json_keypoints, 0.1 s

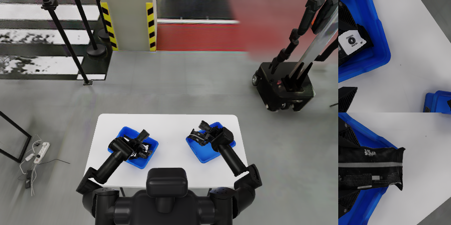R 539 -260 131, 30 30 -91, 85 -52 11, 72. L 464 136 145, 39 -34 -86, -72 -70 -4, 94. Camera -120 -17 1431, 57 0 -82, 1 -100 0
{"right": {"points": [502.9, -295.8, 239.8, 499.7, -235.7, 126.2, 577.6, -283.4, 136.0]}, "left": {"points": [417.9, 177.3, 248.0, 423.4, 96.1, 142.8, 505.4, 175.7, 147.8]}}

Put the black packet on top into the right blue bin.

{"right": {"points": [508.4, -322.2, 242.9, 527.4, -277.6, 130.2, 567.4, -309.2, 136.1]}, "left": {"points": [409.7, 194.4, 243.6, 422.6, 112.8, 139.5, 493.9, 201.5, 141.1]}}
